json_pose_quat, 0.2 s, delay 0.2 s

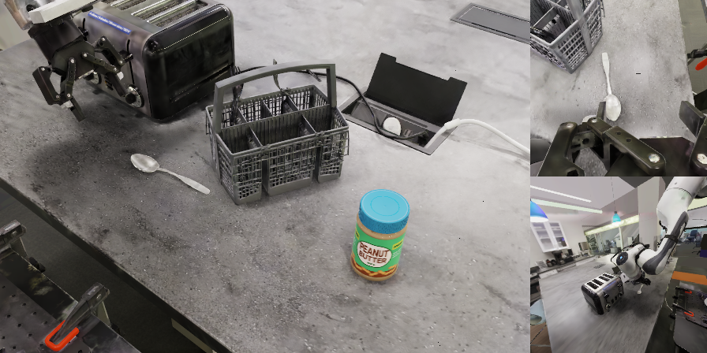R 432 107 146, 1 -62 -78, -100 -1 -1, 88. Camera -40 -599 699, 60 46 -66, 61 -79 0
{"arm": {"position": [0.432, 0.107, 0.146], "rotation": [0.230, 0.669, -0.666, 0.236], "gripper": 0.088}}

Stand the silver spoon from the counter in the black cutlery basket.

{"arm": {"position": [0.456, 0.108, 0.112], "rotation": [0.222, 0.711, -0.615, 0.258]}}
